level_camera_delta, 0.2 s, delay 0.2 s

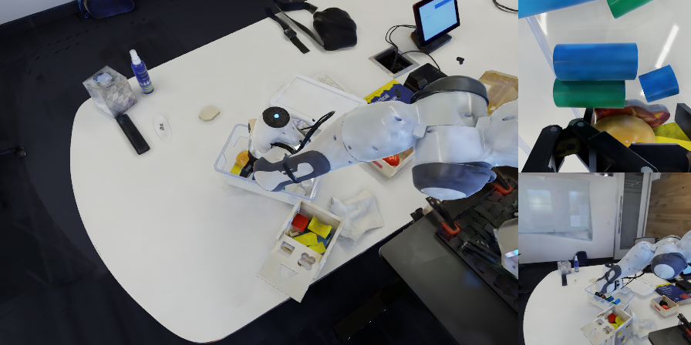R -36 960 622, -20 96 17, -57 3 -82, 88. Camera 968, -1 85 53, 100 1 0

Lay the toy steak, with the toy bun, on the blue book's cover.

R499500499498499503500
